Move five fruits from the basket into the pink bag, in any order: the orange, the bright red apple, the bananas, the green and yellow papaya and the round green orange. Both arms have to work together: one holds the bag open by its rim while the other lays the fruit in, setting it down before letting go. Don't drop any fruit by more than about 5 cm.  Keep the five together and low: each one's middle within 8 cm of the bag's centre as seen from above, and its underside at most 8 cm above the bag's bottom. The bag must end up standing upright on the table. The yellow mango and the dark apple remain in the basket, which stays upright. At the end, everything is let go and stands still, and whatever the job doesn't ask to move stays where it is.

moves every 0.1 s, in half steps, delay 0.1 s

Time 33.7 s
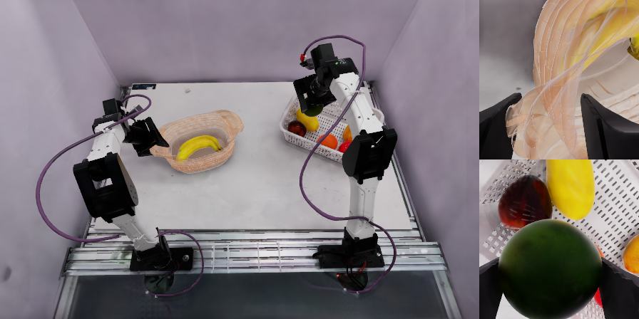C559 R555694414490589545596497528073 L423712384536582544583450526052

R394472473504488528490
R396470471504490528490
R396466473506490528490
R395464475506490530490
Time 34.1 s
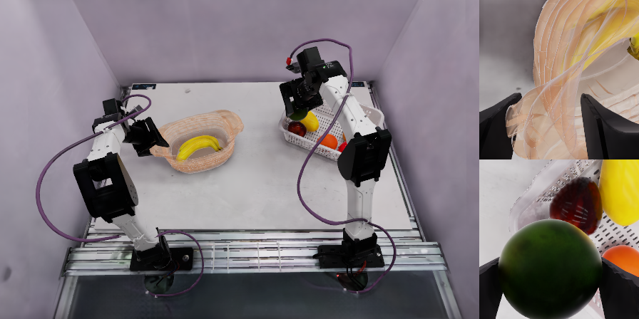C559 R541694409479588542594506534073 L423712384536582544583450526052

R395464475506490530490
R396466473506490530490
R396466473506490530490
R394464473506488530490
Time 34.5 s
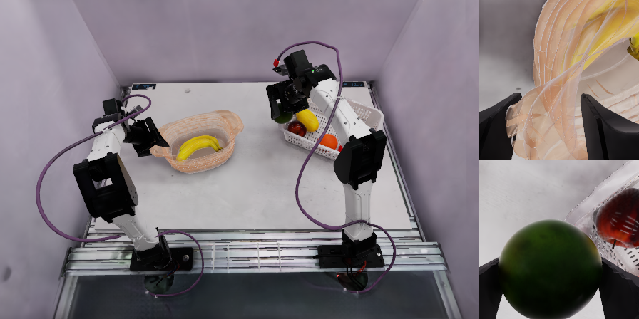C559 R528694405468586540591516538073 L423712384536582544583450526052

R392460472506488530490
R394460475506488530490
R394462473504488532490
R394464475504488532490
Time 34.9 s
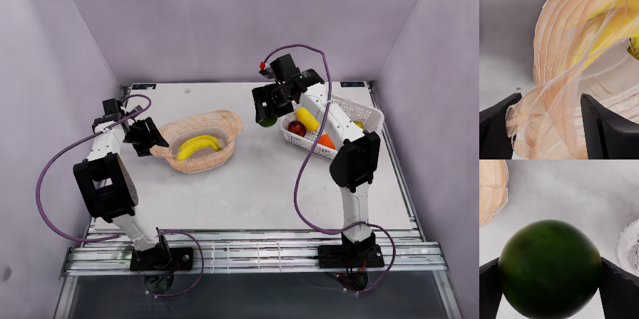C559 R513692401457582538586525544073 L423712384536582544583450526052

R394468475502488532490
R392472472502488530490
R390476472500488530490
R390480474500486530490
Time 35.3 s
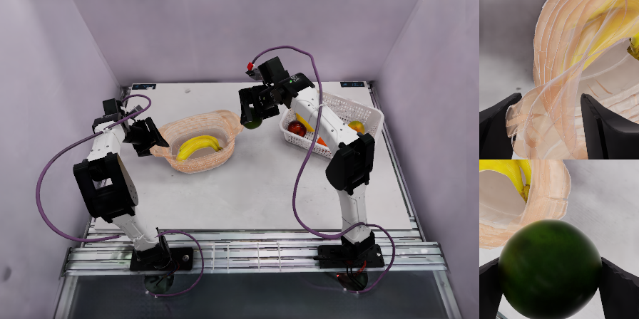C559 R500689397446576536581535548073 L423712384536582544583450526052

R389484476500486530490
R389490480500486530490
R387492482498486528490
R385490480498486528490
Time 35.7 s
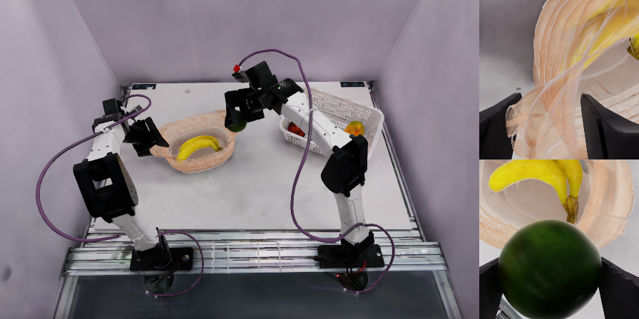C559 R486688393436570532573543552073 L423712384536582544583450526052

R385486480500486530490
R385476480502486532490
R385468478502486534490
R383468480502486534490
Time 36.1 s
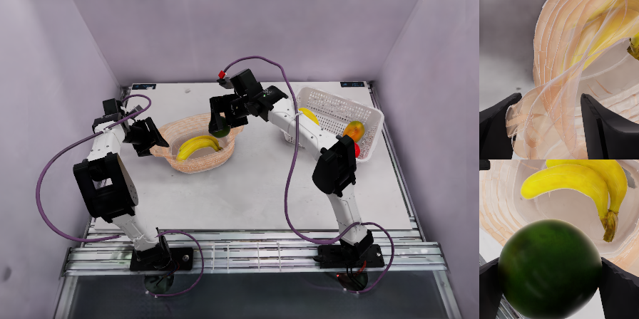C559 R472689389428565526566551555073 L423712384536582544583450526052

R383478480502484536490
R385486478502484536490
R395506479498484530490
R405524481494484522490
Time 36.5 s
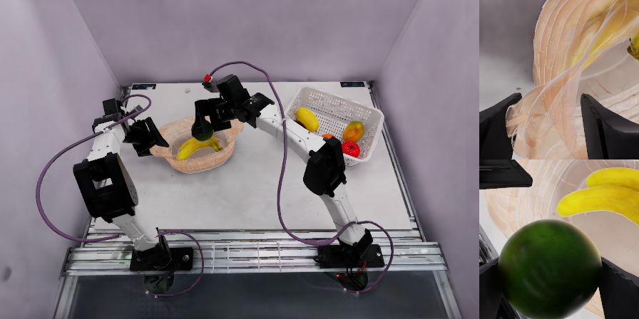C559 R458690386420556521557559558073 L423712384536582544583450526052

R427546485489486511490
R445560490488488503490
R466568492486490497490
R476570492486492495490
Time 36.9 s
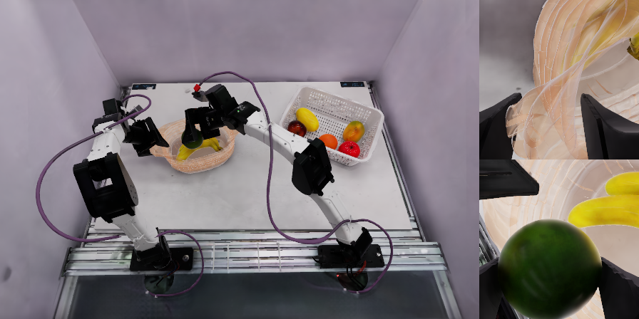C559 R450703385420558514554562556073 L423712384536582544583450526052

R485576489484492493490
R487574487486492493490
R487554487488492497490
R489544489492494499490
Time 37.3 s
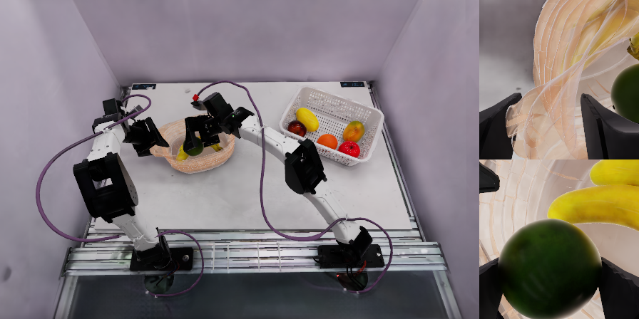C559 R450714384423563509558563552073 L423712384536582544583450526052

R487532491496494502490
R486528493498494504490
R486536493498494502490
R486542493496494502490
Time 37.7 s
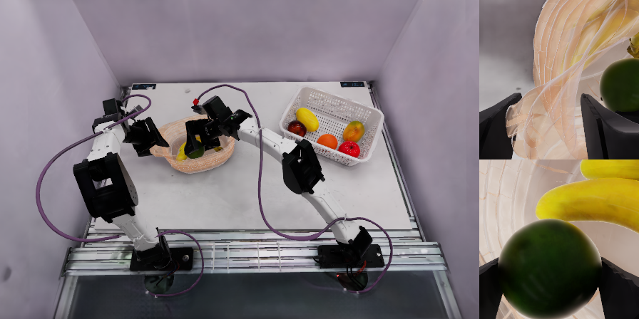C559 R450717384423564508558563552073 L423712384536582544583450526052

R489538491496494502490
R489536491498494502490
R489532491498494504490
R488530493500494504490
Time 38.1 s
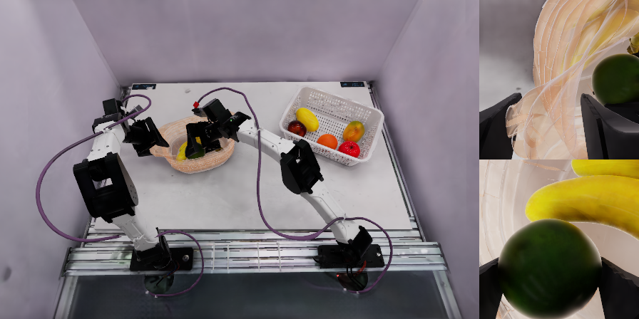C559 R451721384424565507559563551073 L423712384536582544583450526052

R488530493500494504490
R488526493500496504490
R486524493500496504490
R488520493500494504490
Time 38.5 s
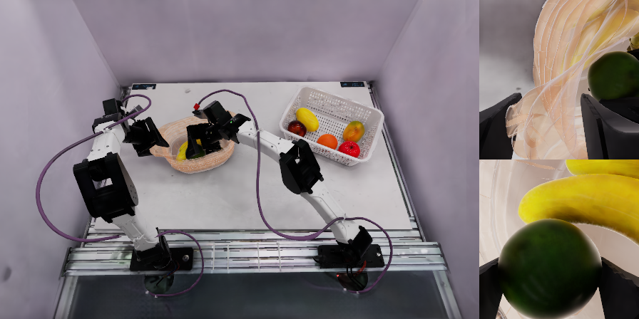C559 R451723384424565507559563551073 L423712385536582544583450525052

R488514493500496504490
R488514493500496504514
R488514493500496504511
R488514493500494504511
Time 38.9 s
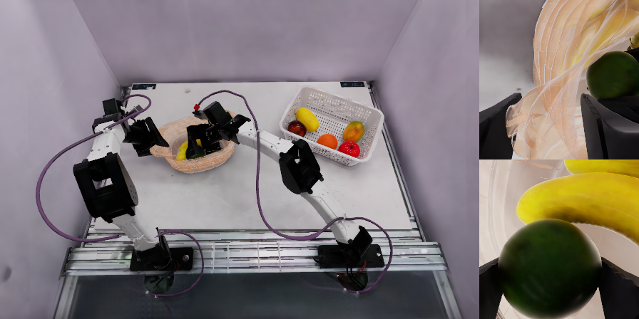C559 R450723384424564507558563551082 L423712385536582544583450525052

R491512491500496504500
R491510491
R495506492
R494498496
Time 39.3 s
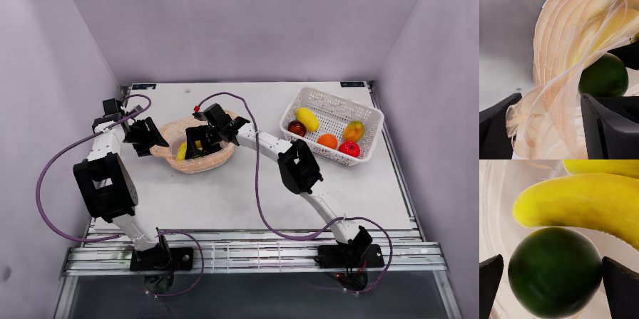C559 R450726384423564507557564552083 L423712385536582544583450525052

R496496496
R496496496
R498496496
R498498496
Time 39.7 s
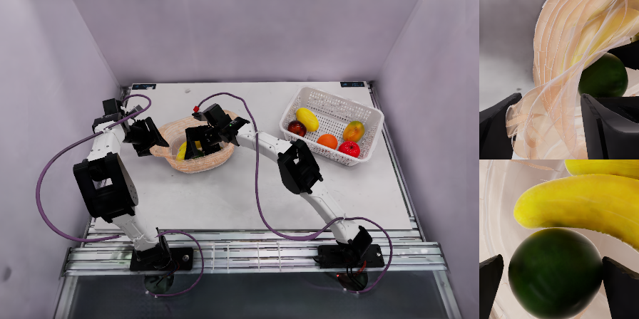C559 R449725383423563506557564552083 L423712385536582544583450525052

R498498496
R498498496
R498498496
R498498496
R498498496
R498498496
R498498496
R498498496
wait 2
R517458515
R534420532502498502500
R534372534509500513500
R532344534517504521500
R532338524520506523500
